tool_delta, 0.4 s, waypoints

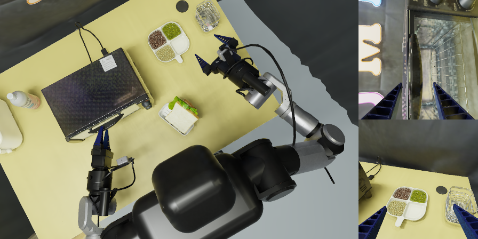R 104 1123 368, -68 29 67, 70 -4 72, 103. L -287 1154 46, 8 19 98, 10 98 -19, 51. Camera 1347, 0 100 8, 100 0 0

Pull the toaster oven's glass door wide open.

L500499506501500501499
